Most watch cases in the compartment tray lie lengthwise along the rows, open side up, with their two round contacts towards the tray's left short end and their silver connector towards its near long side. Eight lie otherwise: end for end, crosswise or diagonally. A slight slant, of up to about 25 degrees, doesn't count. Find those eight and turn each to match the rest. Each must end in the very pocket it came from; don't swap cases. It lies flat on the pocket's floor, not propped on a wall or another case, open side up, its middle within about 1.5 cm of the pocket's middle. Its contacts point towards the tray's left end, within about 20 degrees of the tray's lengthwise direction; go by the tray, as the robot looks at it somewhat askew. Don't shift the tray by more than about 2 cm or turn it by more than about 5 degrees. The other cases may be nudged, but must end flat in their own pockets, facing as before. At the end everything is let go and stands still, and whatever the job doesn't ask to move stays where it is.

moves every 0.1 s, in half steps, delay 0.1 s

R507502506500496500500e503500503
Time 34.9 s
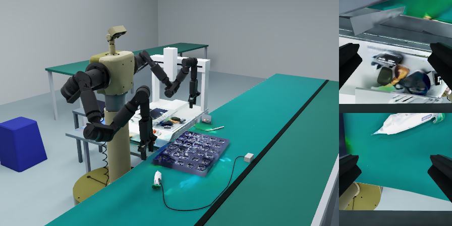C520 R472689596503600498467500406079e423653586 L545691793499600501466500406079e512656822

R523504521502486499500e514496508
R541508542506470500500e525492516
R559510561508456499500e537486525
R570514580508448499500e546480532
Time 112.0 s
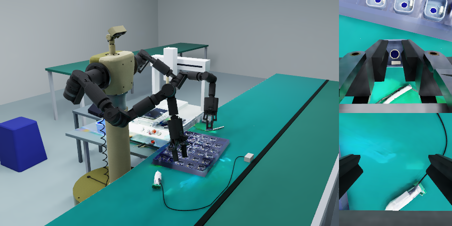C520 R514687580515592464448477418076e440637594 L569704726491583446401500517017e524636820

L508502486500482500510
L511500477500476500510
L509500478500478500510
L509502479500480500510
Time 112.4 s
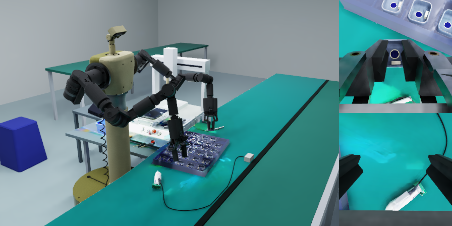C520 R514687580515592464448477418076e440637594 L571704723500583445400500500017e522640821

L510500475500478500510
L509500473500476500510
L506500483499486498510
L506500483499488498510
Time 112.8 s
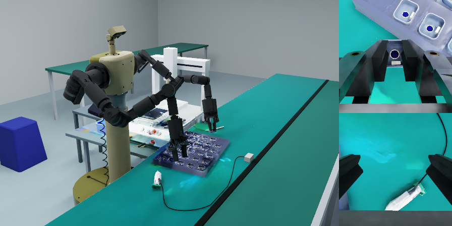C520 R514687580515592464448477418076e440637594 L573705718509583445401500483017e521642819

L509500478500480500510
L510498475500480500510
L508500482500486500510
L508500482498486501510
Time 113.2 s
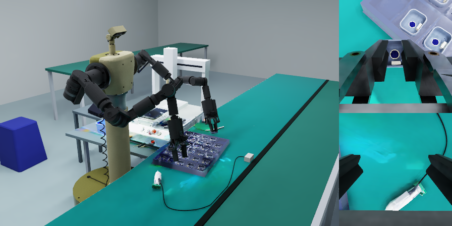C520 R514687580515592464448477418076e440637594 L575705714516583447404500471017e521644817

L508498476498480501510
L509500473500480500510
L508500480499486498510
L508498480500484500510
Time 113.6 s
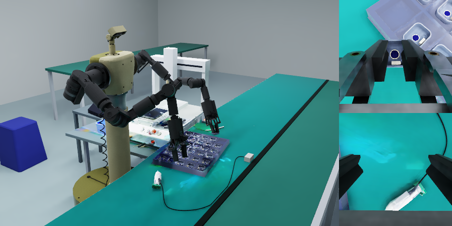C520 R514687580515592464448477418076e440637594 L577705709523583449410499457017e519646811

L511500477500480500510
L509500473500480500510
L508498480500486500510
L508498480500484500510
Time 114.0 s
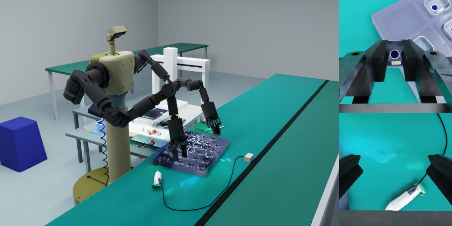C520 R514687580515592464448477418076e440637594 L579705705529583452416498445017e518647806

L509500478500480500510
L506498476499482498510
L506496481499486498510
L507500485500486500510
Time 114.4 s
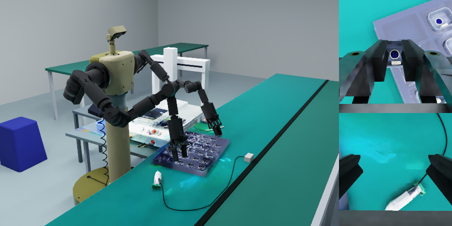C520 R514687580515592464448477418076e440637594 L581705701536583456424498435017e516647799

L506500483498484501510
L504498483498484501510e486502467
L503498486500486500510
L504498488500488500510
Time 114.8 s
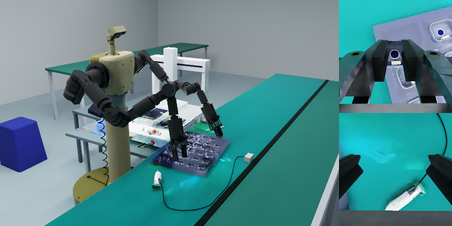C520 R514687580515592464448477418076e440637594 L582705697541583461433498425017e514647792

L504498492500494500510
L502498493500492500510
L504498492500488500510
L503498490500490500510
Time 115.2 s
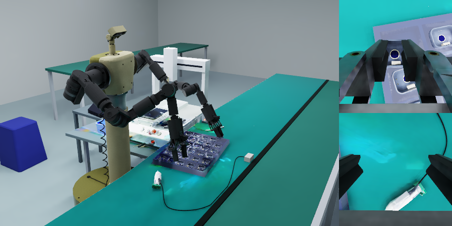C520 R514687580515592464448477418076e440637594 L583705696543583464439497420017e512646788

L503498490500490500510
L504498492500492500510
L504498492500492500510
L502500493500492500510
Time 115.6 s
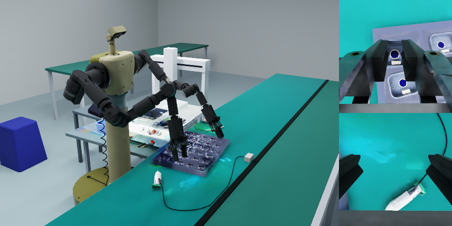C520 R514687580515592464448477418076e440637594 L584705694545583468445497416017e511644784

L500498494500494500510
L501498497500496500510e504492500
L503498497500496500510e506492498
L502498495498494501510
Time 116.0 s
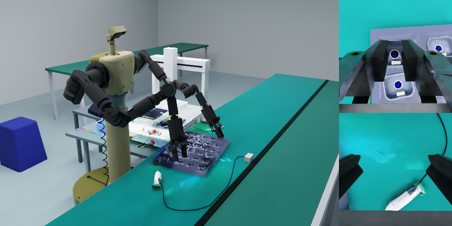C520 R514687580515592464448477418076e440637594 L584705693547583470449497414017e511643781

L502498495497492499510
L500500494500492500510
L500500496500494500510
L502498495500494500510
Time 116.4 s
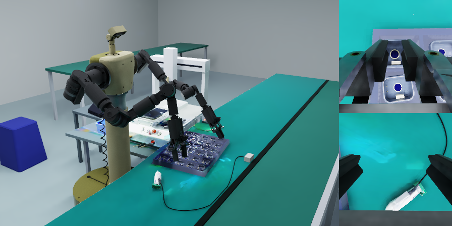C520 R514687580515592464448477418076e440637594 L584706693548583472454497411017e510642779

L502498495500492500510
L500498494500492500510
L502498495500492500510
L502498495500494500510
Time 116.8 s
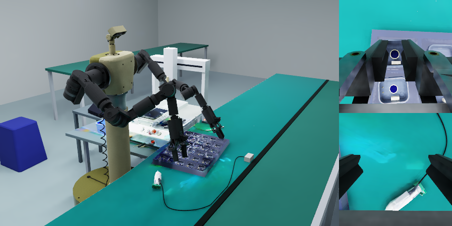C520 R514687580515592464448477418076e440637594 L585706692550583475459497409017e509640776

L501500497500498500510
L499498498500498500510
L500498500500500500510
L500498500499500498510e507498506
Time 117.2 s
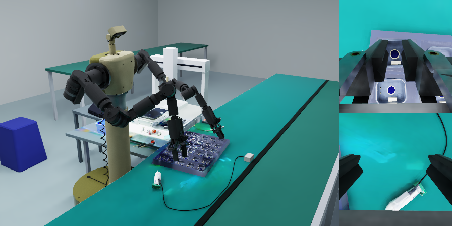C520 R514687580515592464448477418076e440637594 L585705691550583476461497408017e509639774

L500500500500500500510
L500500500500500500510
L500498500498500501510
L500498500500500500510
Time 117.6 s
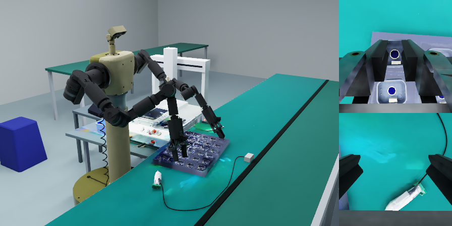C520 R514687580515592464448477418076e440637594 L585705691551583476461497408017e509638774

L500502500500500500510
L501510497500506500510
L502518495500510500510
L502520495500510500510
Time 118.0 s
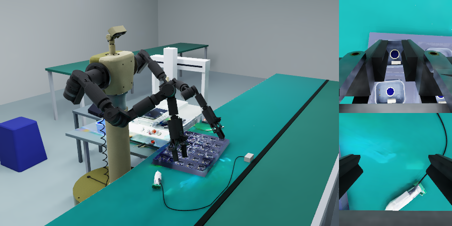C520 R514687580515592464448477418076e440637594 L585706690550583474458497409017e509638775

L502518499500504500516
L500516500500500500516
L500514500500500500516
L500512500500500500516
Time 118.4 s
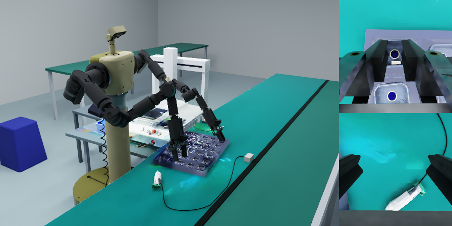C520 R514687580515592464448477418076e440637594 L586710690549583473456497410018e509639776

L500508500500500500516
L500504500498500501496
hold
hold
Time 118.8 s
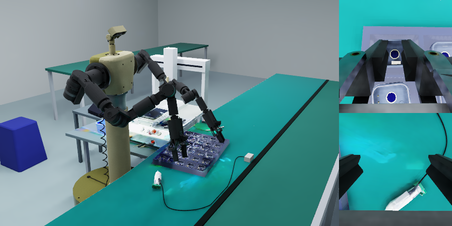C520 R514687580515592464448477418076e440637594 L585711690549583473456497410017e509640776

hold
hold
hold
hold
L500488500500500500485
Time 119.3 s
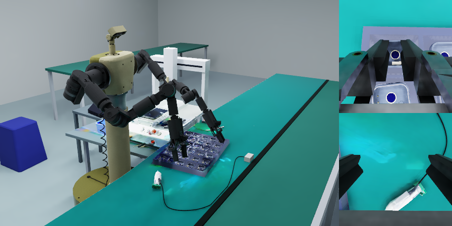C520 R514687580515592464448477418076e440637594 L585711690549583473456497410015e509640776

L500476500500500500485
L500484500500500500494
L500484500502500499540
L500476500502500499540
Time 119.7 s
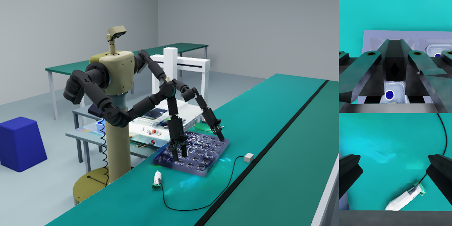C520 R514687580515592464448477418076e440637594 L585708689549583472456496410000e510640776

L502484499500500500540
L500496500500500500540
L499500498500500500538
L500500500500500500528
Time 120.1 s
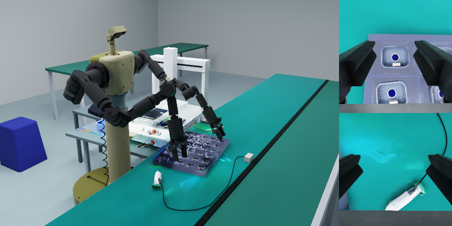C520 R514687580515592464448477418076e440637594 L585705690549583473456497410057e510638776

L500500500500502500513
hold
hold
hold
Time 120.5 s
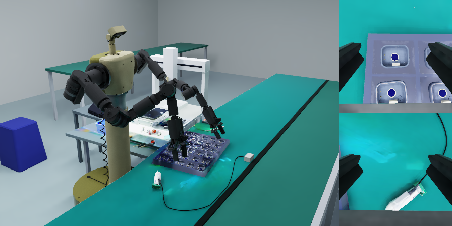C520 R514687580515592464448477418076e440637594 L585705690549583473456497410076e510637776

L510494520503494501500e504492500
L531478572513482506500e514466497
L547456627524468512500e523438494
L539434656530460517500e524418491
L514422653527462520500e523414494
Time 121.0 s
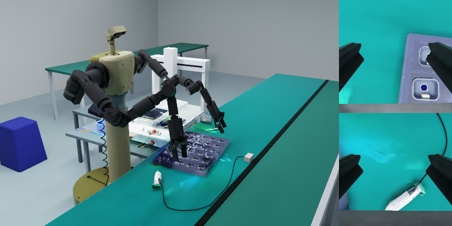C520 R514687580515592464448477418076e440637594 L592699710546588493472507404076e513630775

L493424624522468519500e516426498
L487450575513480512500e507450497
L494480530504492505500e505484502
L501496504
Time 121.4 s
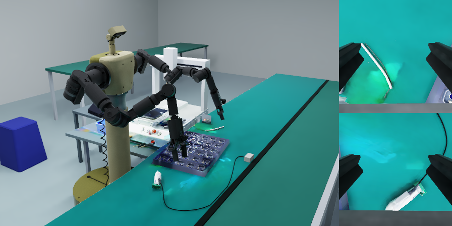C520 R514687580515592464448477418076e440637594 L591686732536593513490517402076e517616774

hold
hold
hold
hold
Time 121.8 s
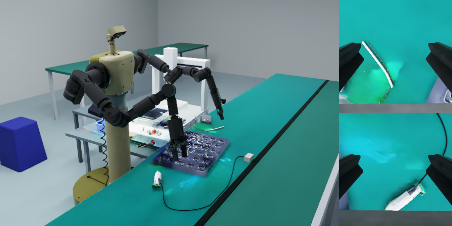C520 R514687580515592464448477418076e440637594 L591687733535593513491518402076e517616774

hold
hold
hold
hold
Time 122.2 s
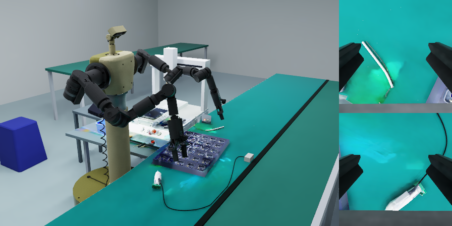C520 R514687580515592464448477418076e440637594 L591687733535593513491518402076e517616774

hold
hold
hold
hold
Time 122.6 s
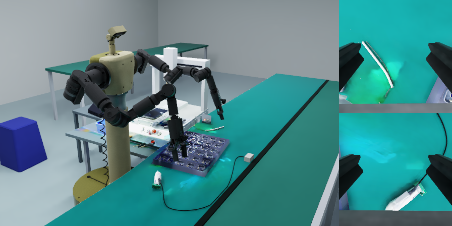C520 R514687580515592464448477418076e440637594 L591687733535593513491518402076e517616774

hold
hold
hold
hold
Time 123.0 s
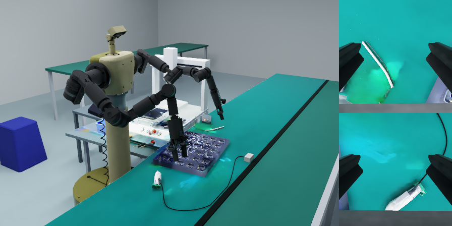C520 R514687580515592464448477418076e440637594 L591687733535593513491518402076e517616774

done
